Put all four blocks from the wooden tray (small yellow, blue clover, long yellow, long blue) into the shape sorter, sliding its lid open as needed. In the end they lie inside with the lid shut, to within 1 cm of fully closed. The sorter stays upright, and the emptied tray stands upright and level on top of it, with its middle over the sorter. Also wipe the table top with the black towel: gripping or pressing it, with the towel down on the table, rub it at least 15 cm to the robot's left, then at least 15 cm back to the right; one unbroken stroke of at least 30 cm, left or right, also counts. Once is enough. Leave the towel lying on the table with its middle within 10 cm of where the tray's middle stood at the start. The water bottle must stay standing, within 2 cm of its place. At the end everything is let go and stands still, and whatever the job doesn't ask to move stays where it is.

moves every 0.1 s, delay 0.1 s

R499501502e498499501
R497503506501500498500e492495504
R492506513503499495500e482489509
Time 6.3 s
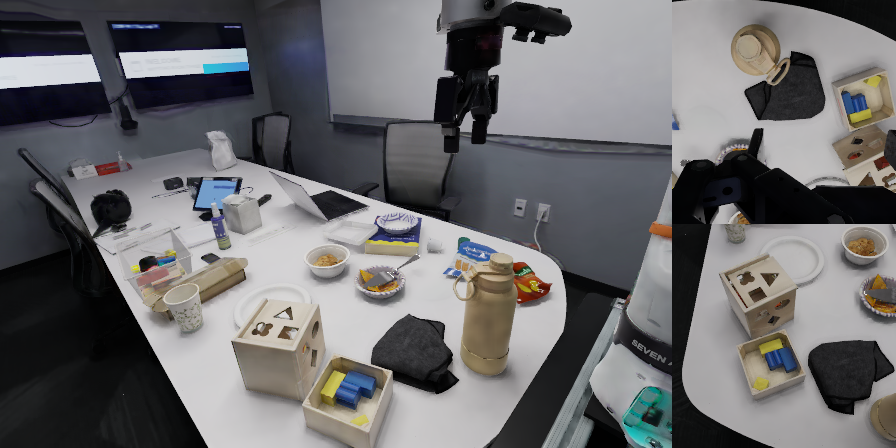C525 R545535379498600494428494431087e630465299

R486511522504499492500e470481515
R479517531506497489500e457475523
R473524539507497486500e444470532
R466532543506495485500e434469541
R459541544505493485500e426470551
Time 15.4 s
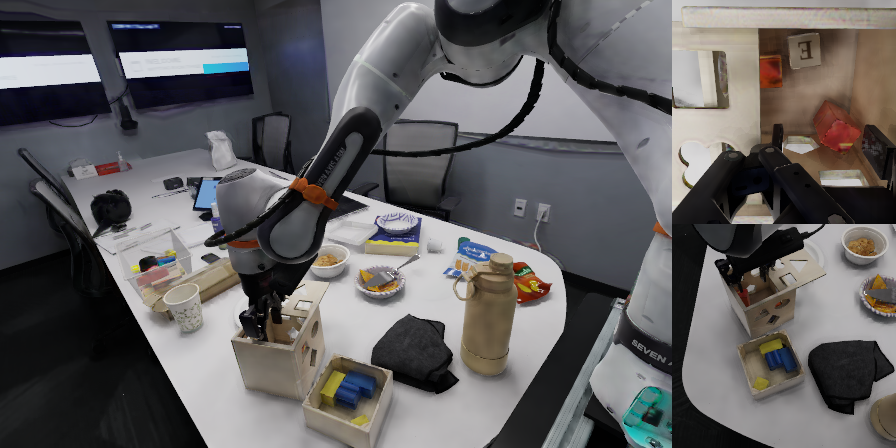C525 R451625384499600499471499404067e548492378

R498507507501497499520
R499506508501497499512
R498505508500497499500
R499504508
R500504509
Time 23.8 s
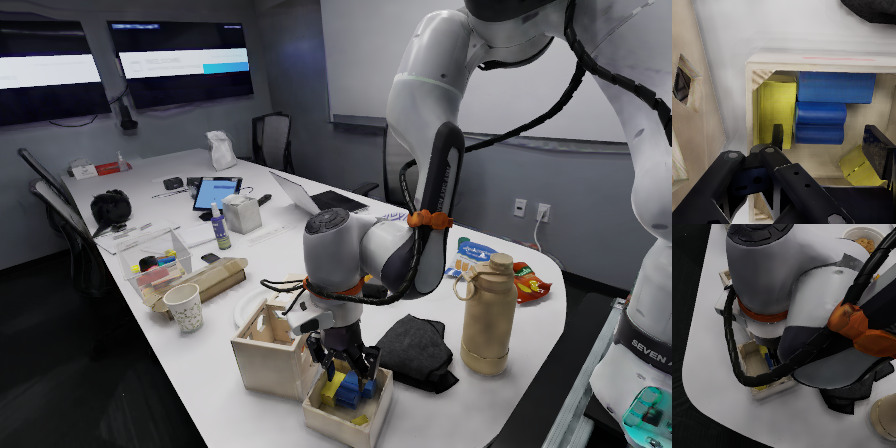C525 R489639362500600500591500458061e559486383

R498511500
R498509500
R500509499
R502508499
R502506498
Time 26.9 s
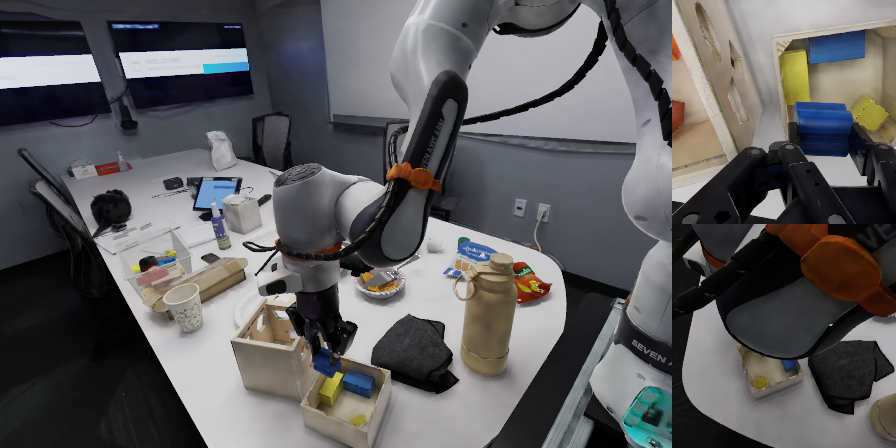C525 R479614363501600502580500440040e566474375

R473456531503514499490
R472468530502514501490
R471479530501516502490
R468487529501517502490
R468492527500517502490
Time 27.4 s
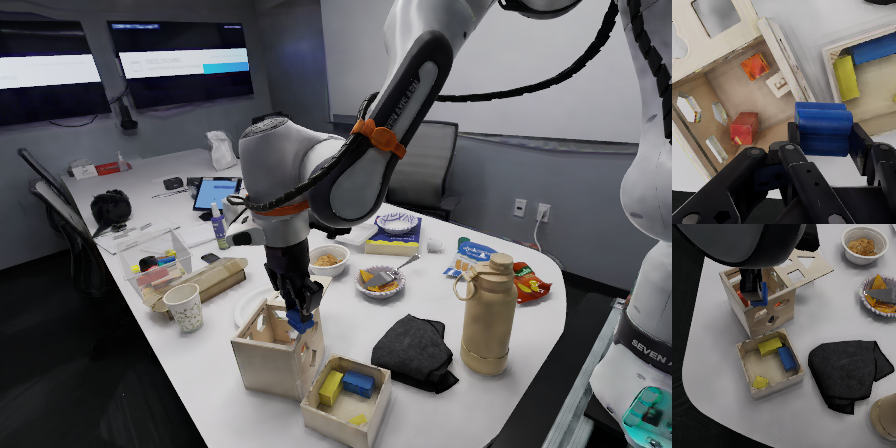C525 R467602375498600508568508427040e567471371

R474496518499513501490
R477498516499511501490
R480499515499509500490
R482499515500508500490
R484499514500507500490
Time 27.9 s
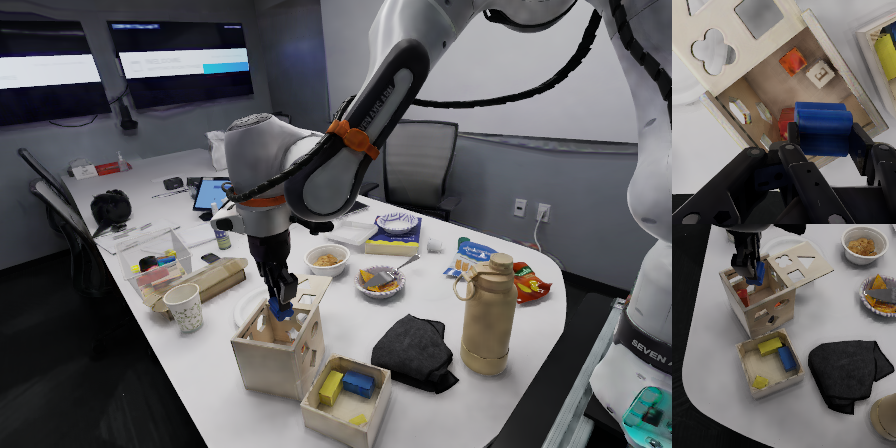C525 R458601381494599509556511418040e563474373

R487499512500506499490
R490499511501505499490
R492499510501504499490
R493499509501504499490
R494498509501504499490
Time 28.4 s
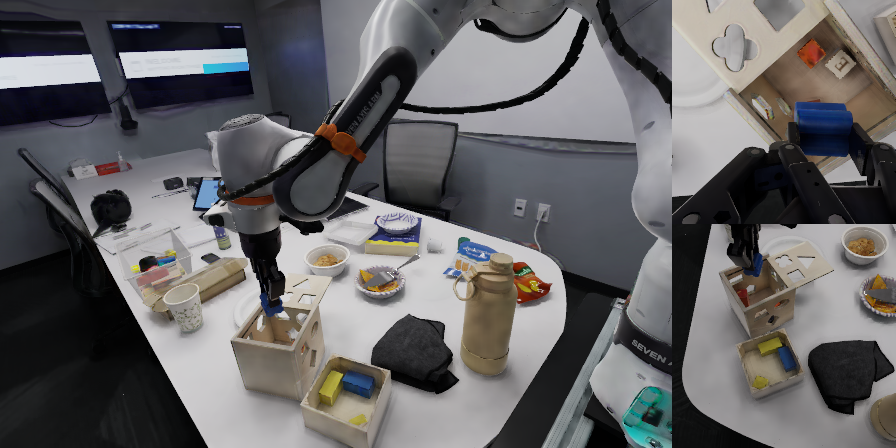C525 R454601384493599510550512415040e561477374

R494498509500504498490
R496499507500503498490
R499499505
R501500503
R502499503
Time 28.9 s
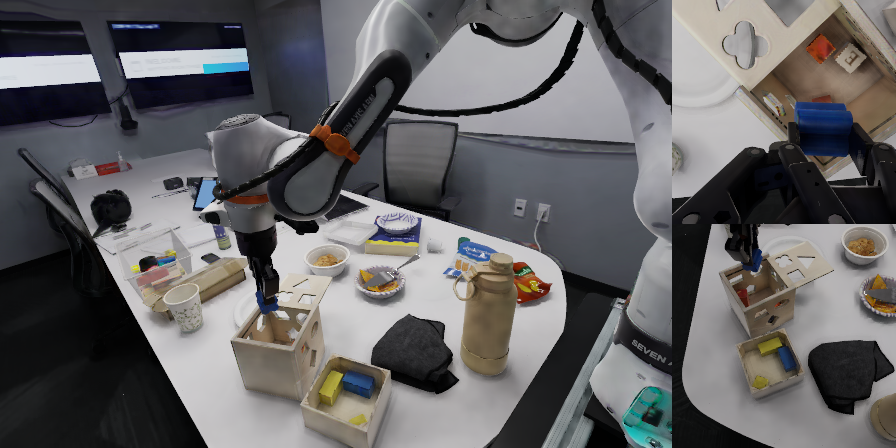C525 R451601386492599510548513413040e560478375

R502499503
R502499503
R502499502
hold
hold
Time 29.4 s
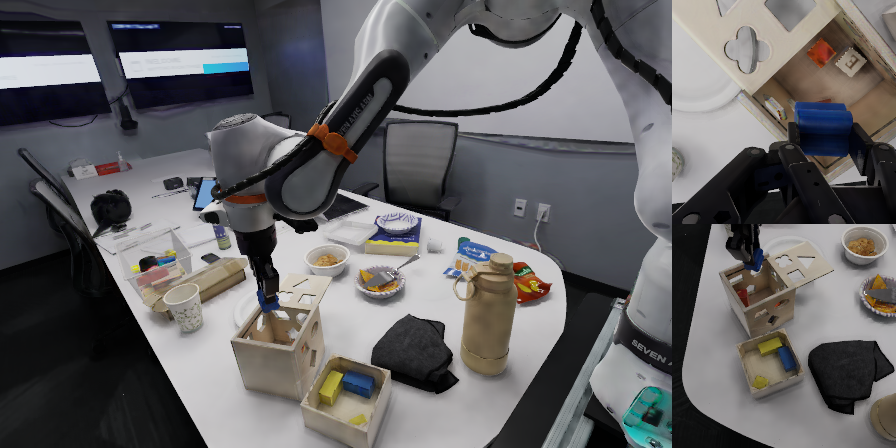C525 R452601387494599511547512413040e559478375

hold
hold
hold
R500514497495499501490
R500529495490499502490
R500528496490499502490
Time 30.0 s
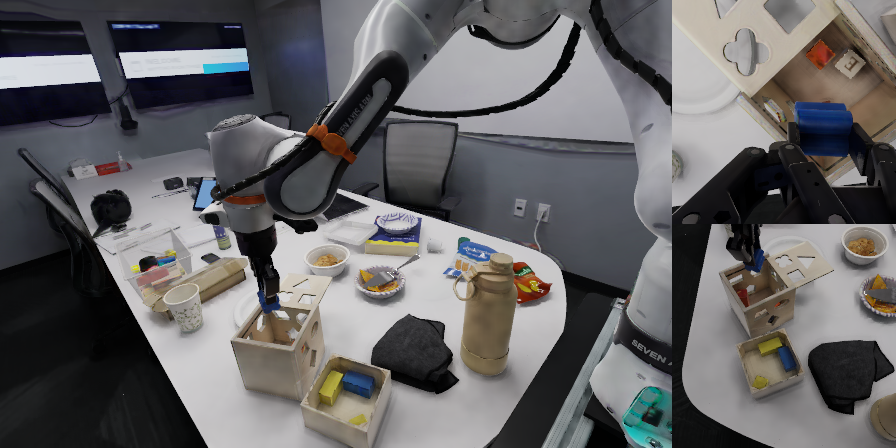C525 R453603386495599509547511412040e559480376

R498537498491499502490
R496541500494499503490
R495541500496498504490
R494545501498498504490
R493546501500498503490
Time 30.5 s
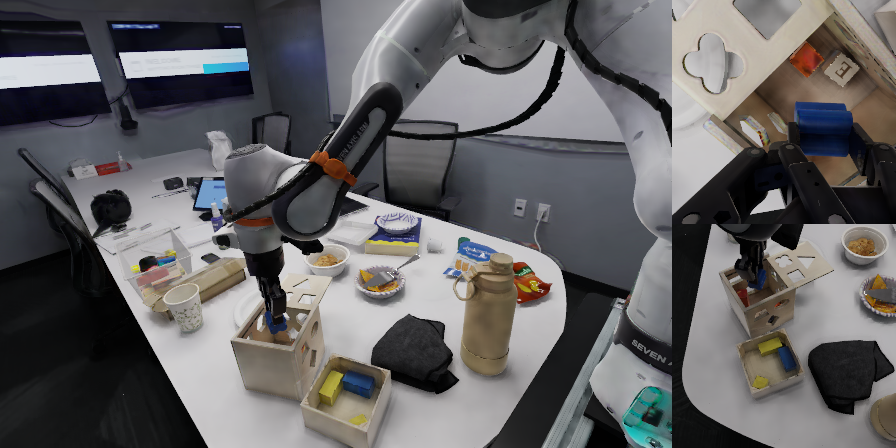C525 R454617385496600502547503412040e556488382

R493544501500499503490
R492530501501499503490
R492525501501500503490
R493521502501500504490
R494520503501501504490
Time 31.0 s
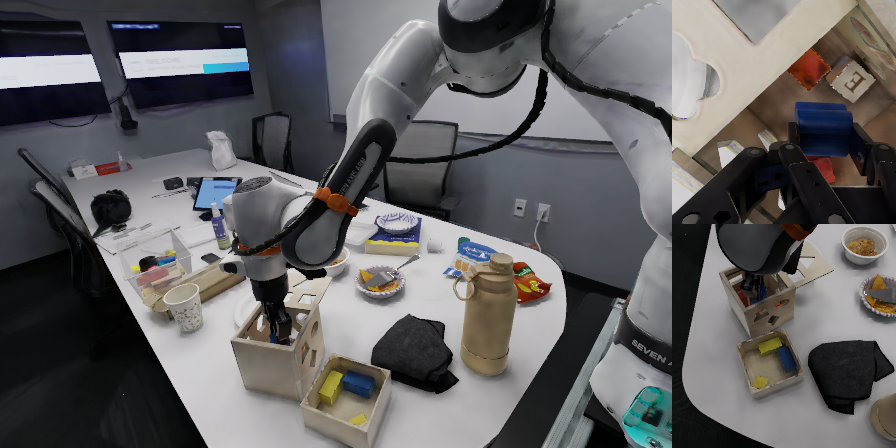C525 R454630385496600501549503413040e552495384

R495519502501501503490
R495517502501501503490
R495515502501500503490
R494513502501500503490
R495512502501500503490
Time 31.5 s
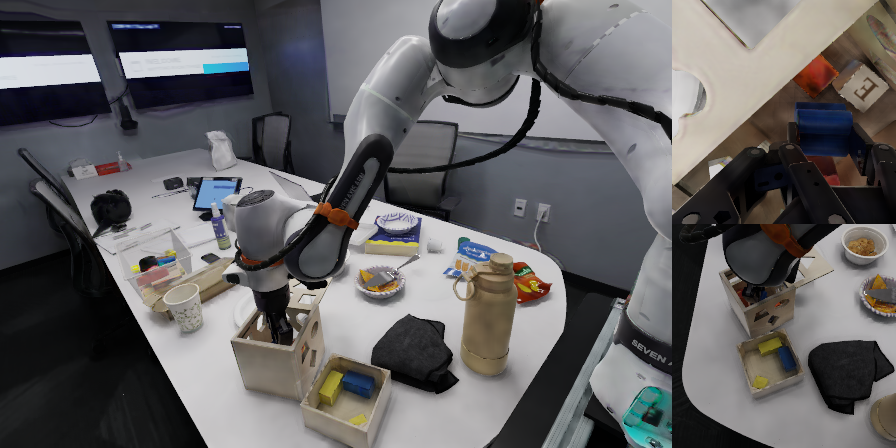C525 R453636385496600501548503413040e549499385

R495510501501501503490
R497506500501501503490
R499503500501501503490
R499501500501500504490
R499501501501500504490
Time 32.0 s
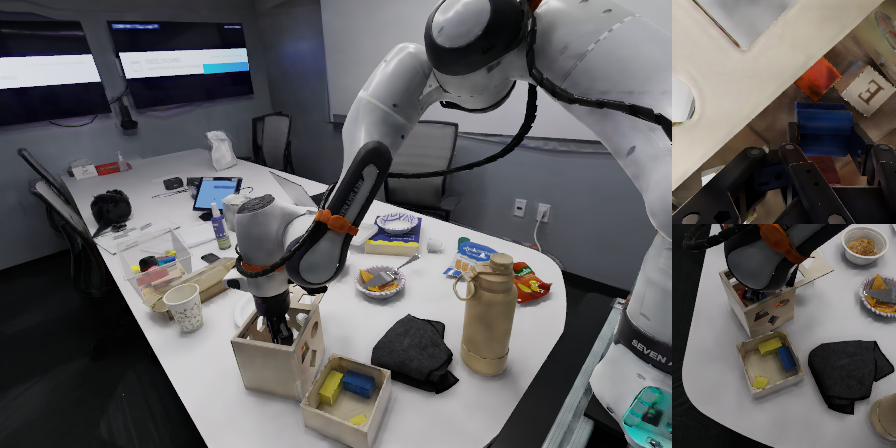C525 R453638385496600501548503412040e549501385

R500501500501500503490
hold
R501501499501500503514
R501501499501500503508
R502501499500500502508
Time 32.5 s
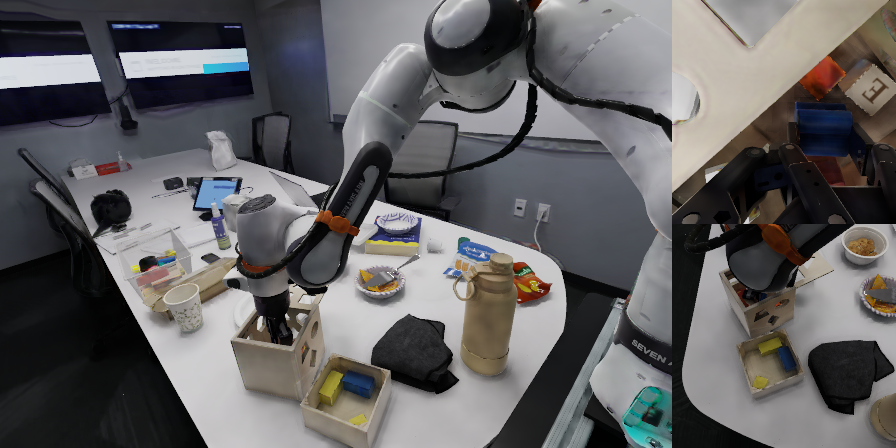C525 R452638385494600502548504413045e549501385

R503500499
R502498500
R501497501
R501497501
R501497501
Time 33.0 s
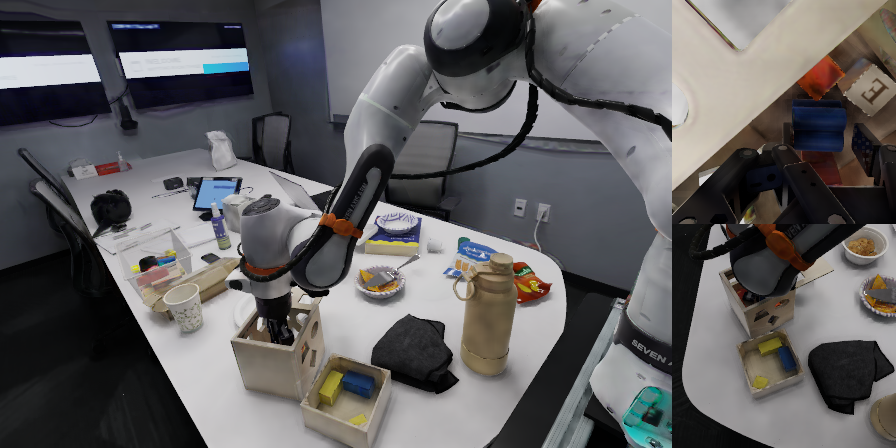C525 R453638385493600501548505413047e549501385

R502497501
R502498501
R502499501
hold
hold
hold
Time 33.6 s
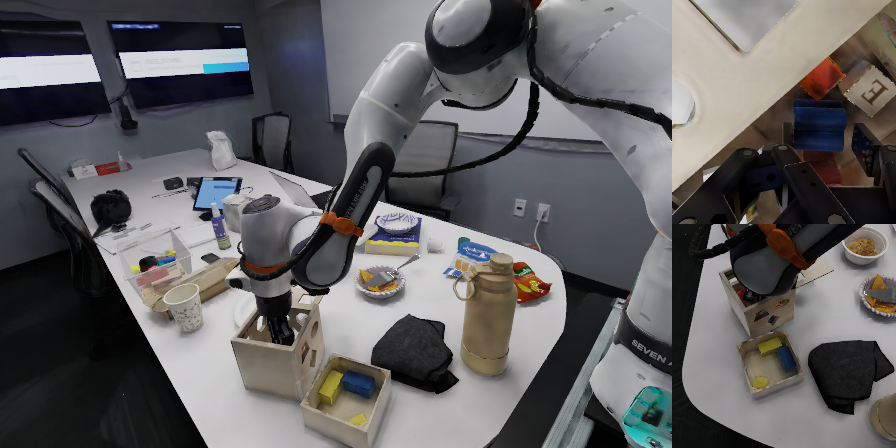C525 R453638386493600502548505413047e550498384

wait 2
R500483499
R500466499
R500444499
R503429498
R506430498499504496500
R509436497499507495500
R514451492497513493500
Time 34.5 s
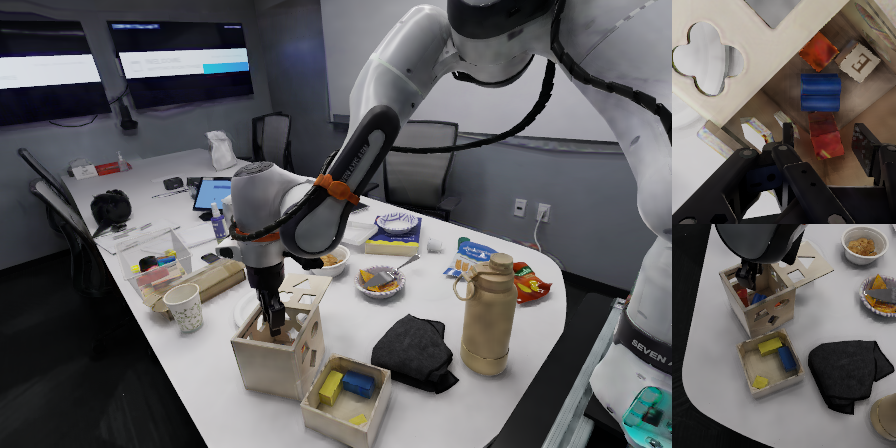C525 R451617386492600502543506410047e555489382

R518463487495518492500
R525479479494522491500
R529491474494524491500
R532499471494525491500
R533502469494526491500
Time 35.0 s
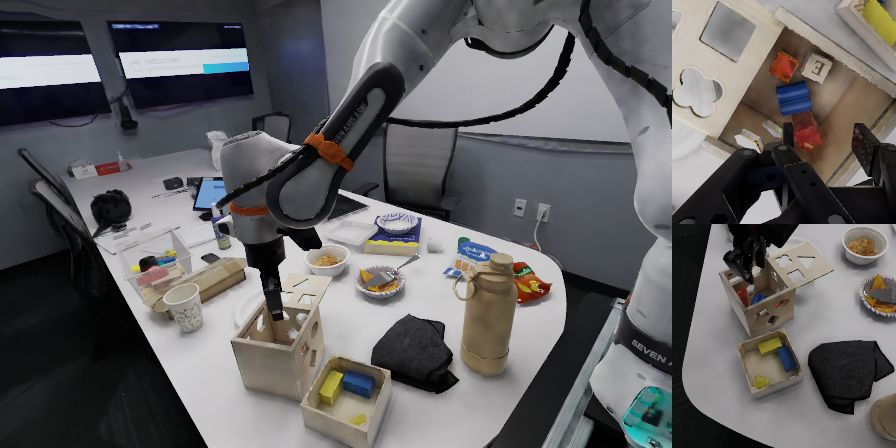C525 R459609381501600499519498402047e559481377

R533501469494526491500
R533500470494526491500
R532499471494526491500
R532499471495526491500
R531500471495526491500
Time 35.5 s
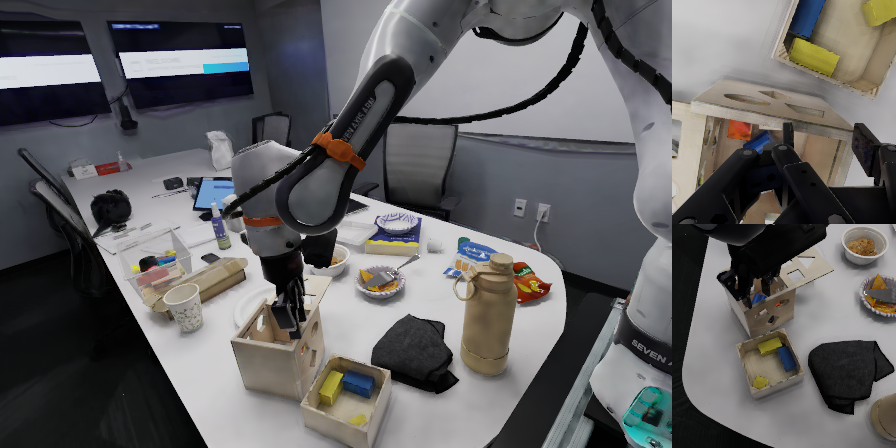C525 R471613371510599490485492402047e560477374

R530502471495526491500
R528504473495526492500
R525506475495526492500
R520508479495526493500
R515510481496526494500
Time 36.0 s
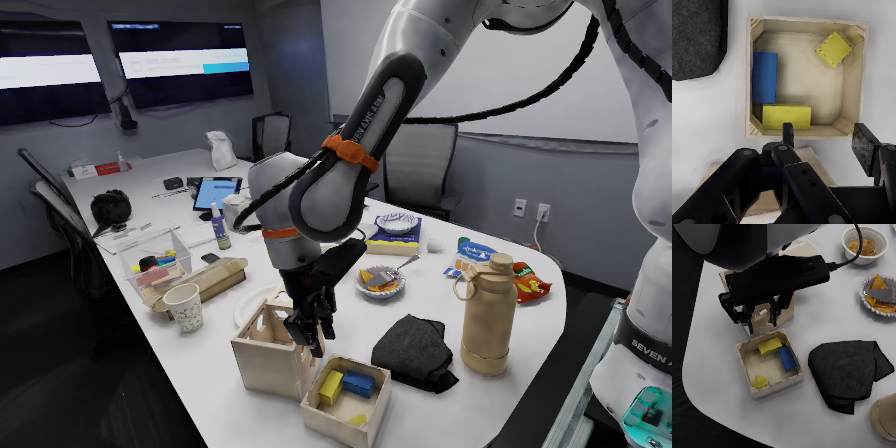C525 R483616362517597481452491413047e562475373

R511511483496526495500
R509512484496526495500
R508514484496526495500
R506516484496526494500
R503517485496525495500
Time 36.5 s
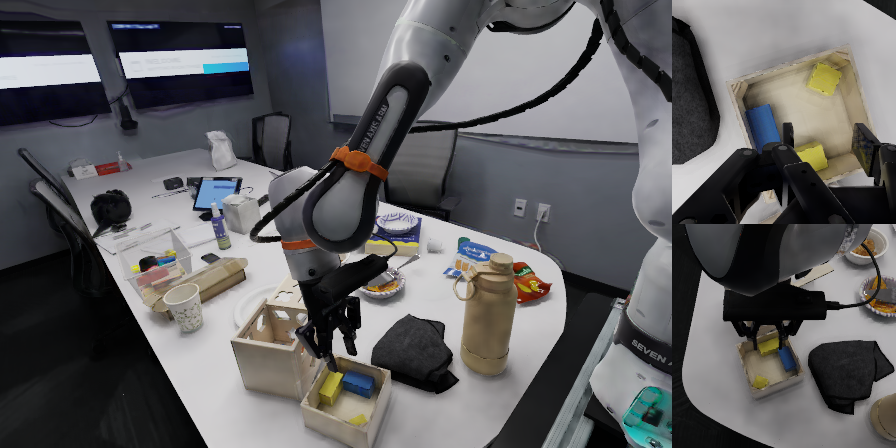C525 R491622358518595473425495434047e562475374

R500517485496522496500
R497515485496519497500
R493511487496512498500
R492509488496510499500
R491508489497509499500
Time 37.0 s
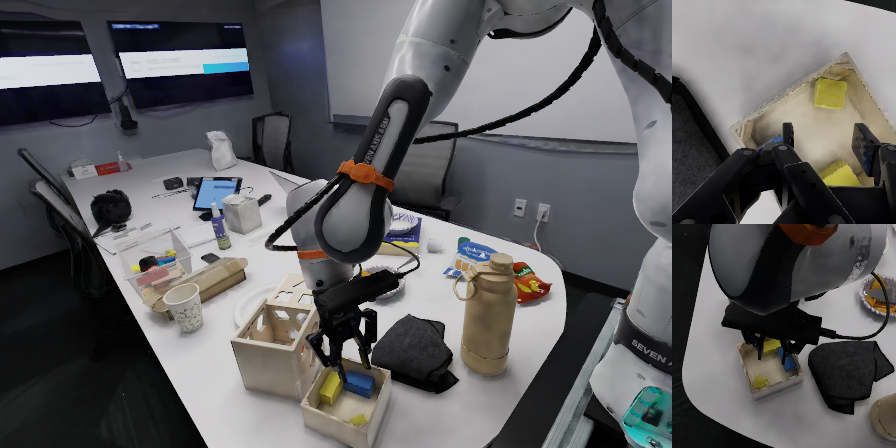C525 R495627356517593467412499452047e562477375

R491509489497510499500
R492510489497510499500
R492510489496510499500
R491509489496508499500
R490506490497505500500
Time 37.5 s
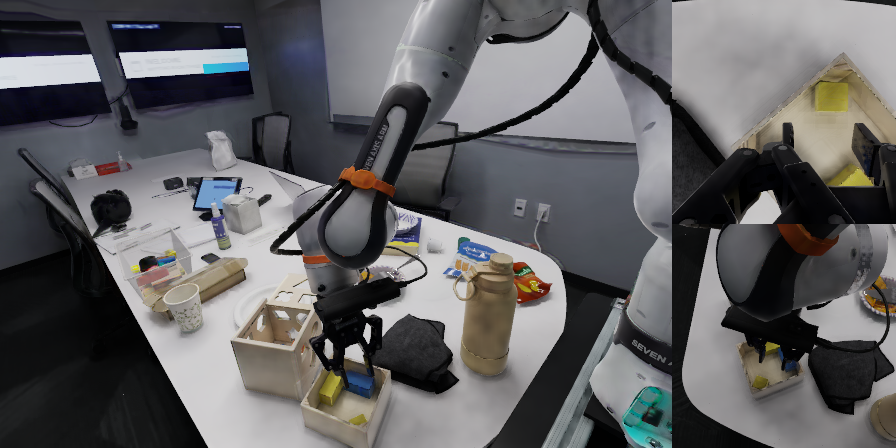C525 R496629355516592464407501463047e561478376

R489504491497503501500
R488502492
R488502492
R488502492
R489502493
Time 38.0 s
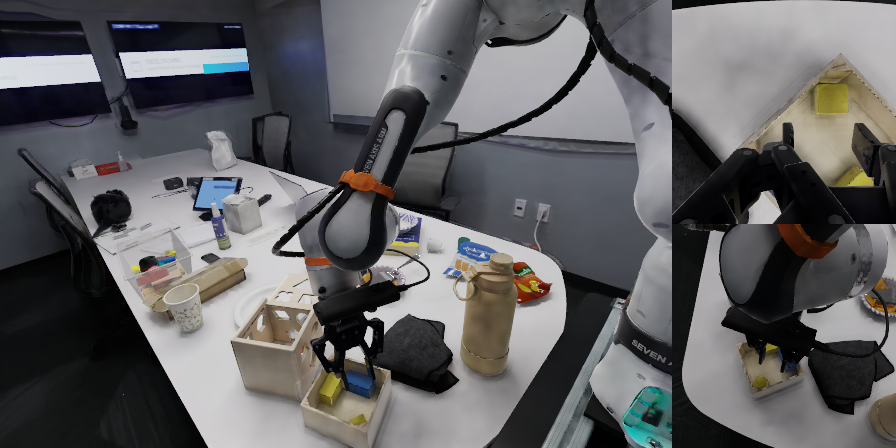C525 R495630354515592463406501465047e561479377

R491501495
R493501499
R496500501
hold
hold
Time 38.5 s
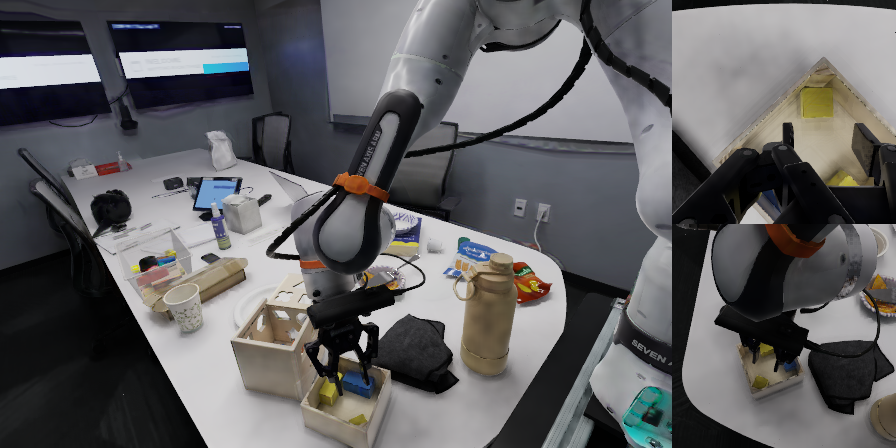C525 R492630352514591462406500466047e559480377

R503499501
R503499501
R503499501
R503499501
R503499500
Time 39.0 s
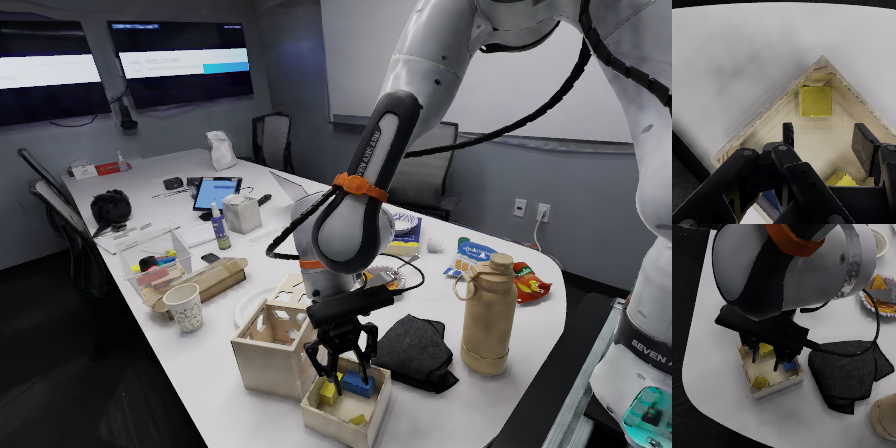C525 R492631352513591461406499465047e559480377

R503499500
R503499500
R503499500
R503499500
R502499500
R502499500
hold
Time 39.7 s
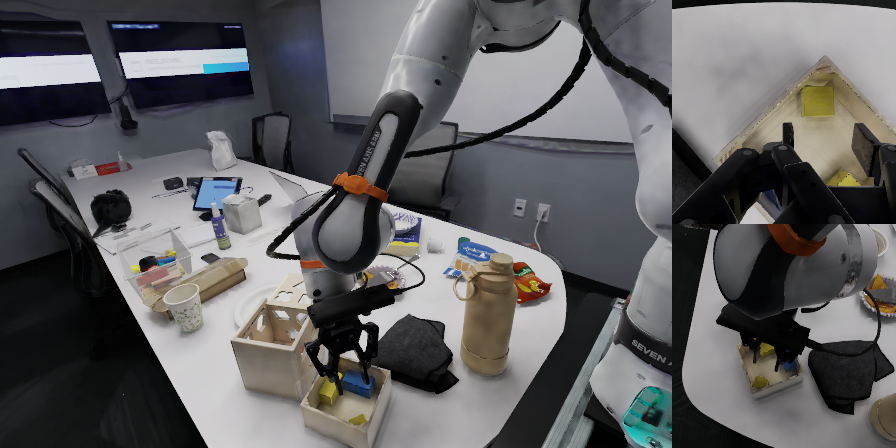C525 R493631352514591461406500465047e559481377

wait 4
R497511497501499500500
R495522494501498500500
R494524494
R492531493501497500500
R489533495501497501500
R488533497502498502500
R489528499
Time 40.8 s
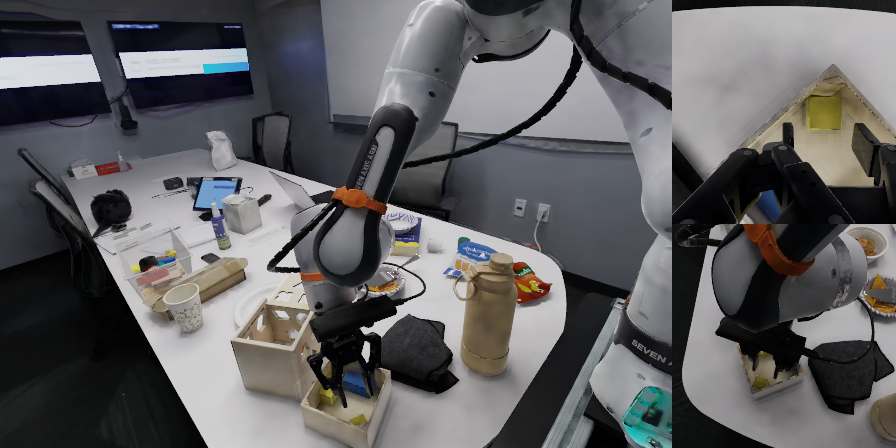C525 R494637349517590461407501462047e556484378

R490526499
R491523499
R492521499
R493520499
R495520498
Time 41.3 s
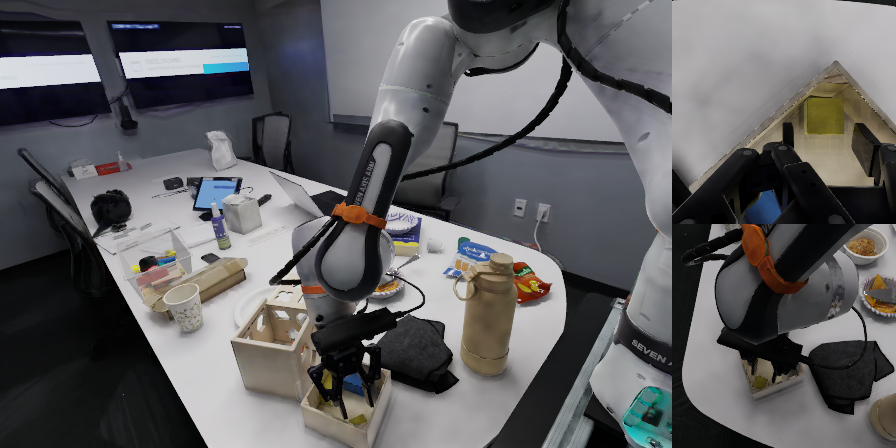C525 R494641348516590461408500462047e553488379

R496520498
R496519499
R495516499
R494514500
R494512500
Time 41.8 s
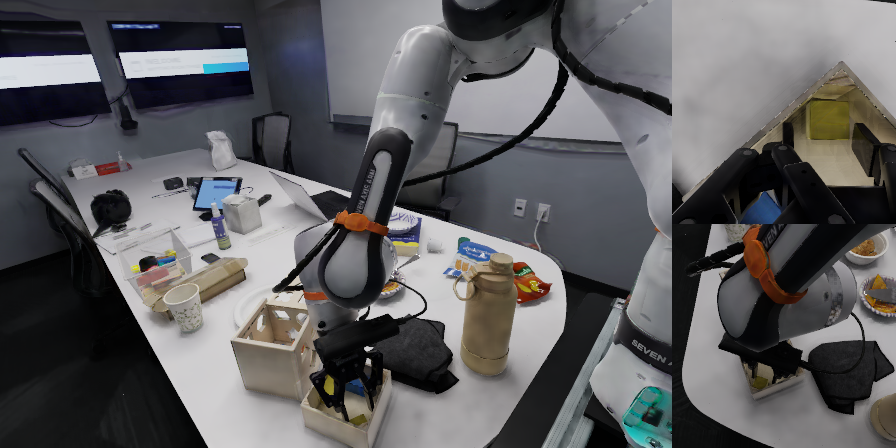C525 R494643348516590460408500462047e552489380

R494512501
R494512501
R495510500
R495507499
R497504500
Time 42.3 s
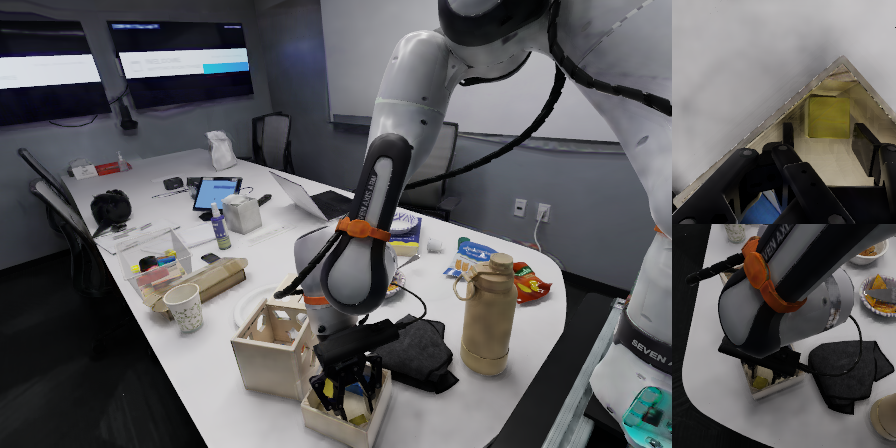C525 R494646347515591462408500462047e551491380

R498501501
hold
R501498501
R501498500
R502498500
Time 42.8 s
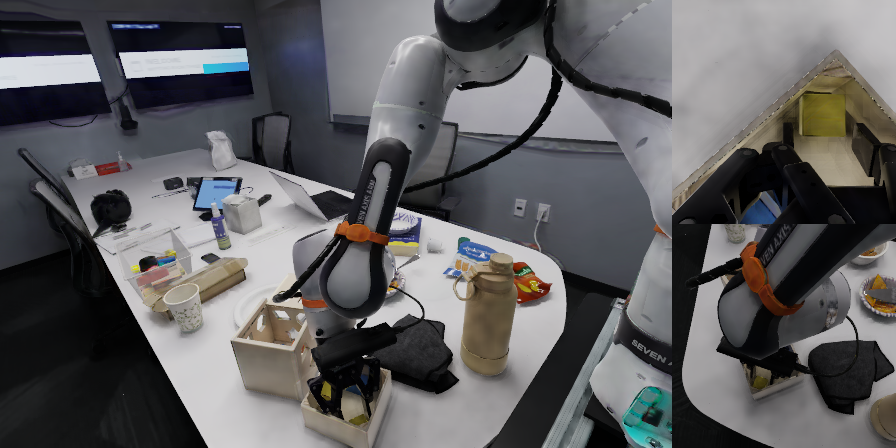C525 R493647348515592463407500462047e550492380

R502498500
R502498500
R502498500
R502498500
R502498500
R502498500
R502498500
R502498500
R502498500
R501498500
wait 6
R500500499499500499460
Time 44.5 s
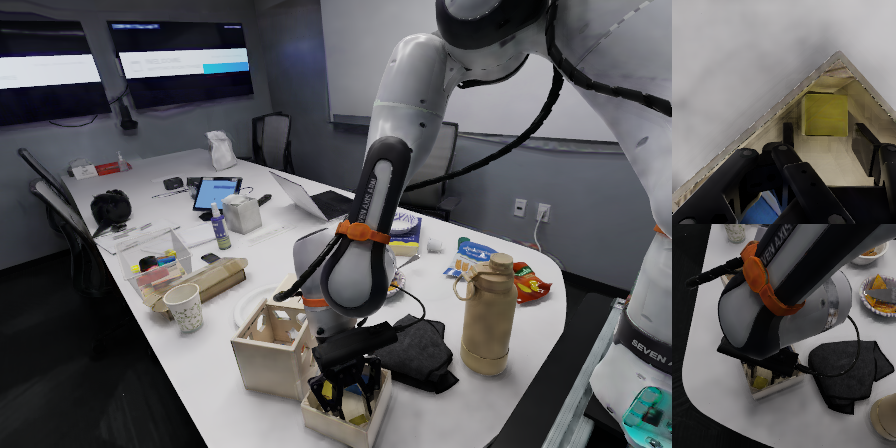C525 R493646348515592463407500462047e550491380

R500500499499500499460
R500500499499500499460
R500500499499500499465
R500500499499500499471
R500500499499500500471
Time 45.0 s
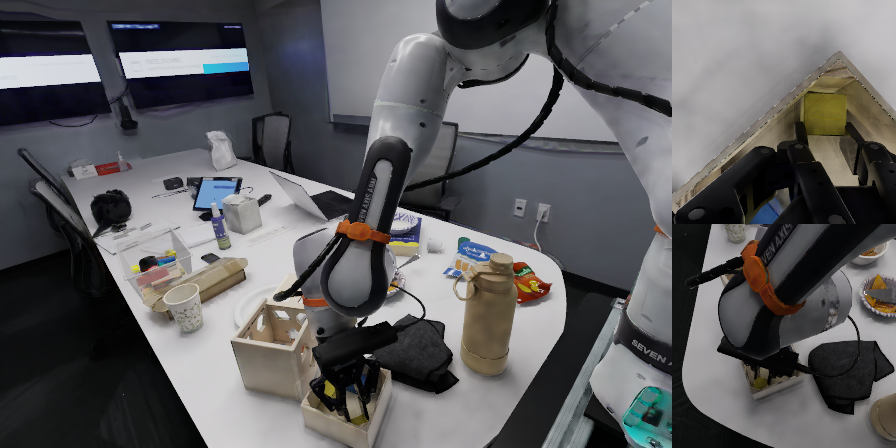C525 R493646348515592463407500462030e551491380

R499501499499500500471
hold
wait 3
R498485505
R498469510
R496457514500495501490
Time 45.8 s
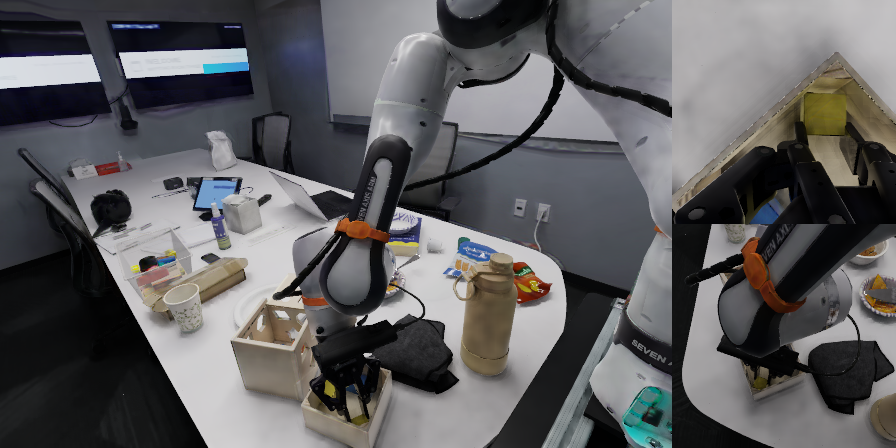C525 R493644348516591461407500462030e552489380

R496449517501491502490
R495449516502483502490
R494451514502477503490
R492455512502473504490
R491457512502472504490
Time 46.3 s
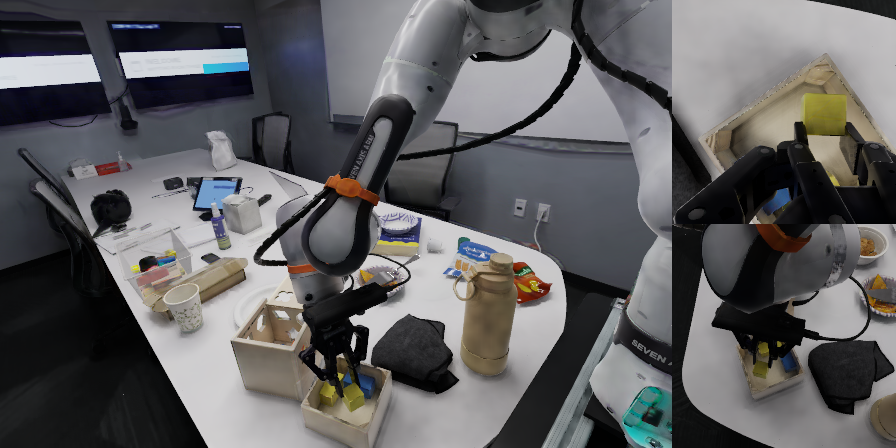C525 R490628352521591465416498446030e558482377

R490459514502471504490
R490461517502470504490
R487464521502469505490
R485466524502469505490
R483470527503470505490
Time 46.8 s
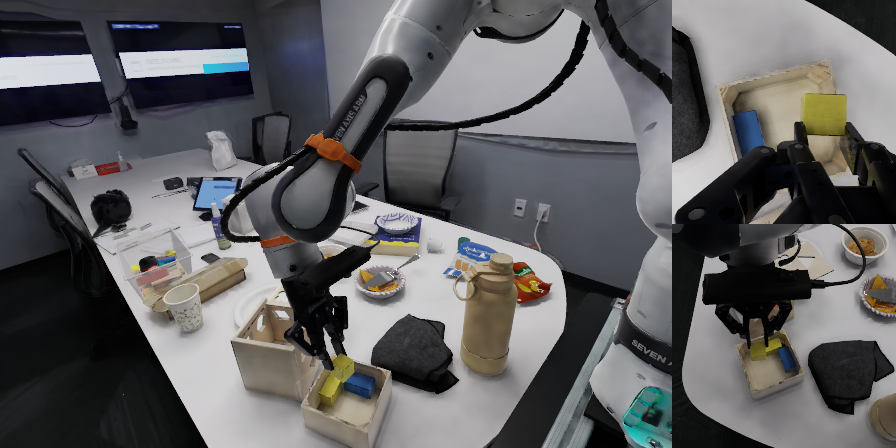C525 R485613356528592473440494420030e559477373

R480474529503470505490
R478479530503470504490
R477484531503469504490
R474490531503469504490
R472495529503469504490
